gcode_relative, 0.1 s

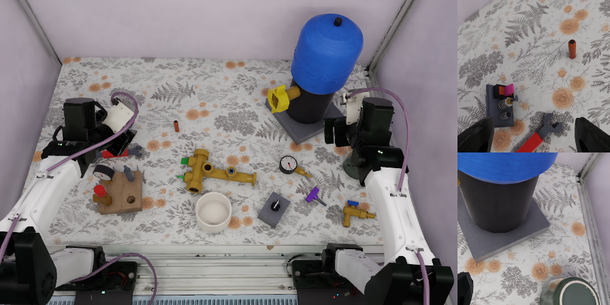R 339 -343 242, 80 -15 -58, 0 -97 25, 93. L 352 244 183, 71 -28 -64, -55 -79 -26, 58. Camera -161 4 956, 49 -4 -87, -1 -100 4

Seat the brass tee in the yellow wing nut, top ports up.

T2 G91 G1 X-3.7 Y-11.4 Z-4.9 A0.3 B1.2 C-3.5 S57.6
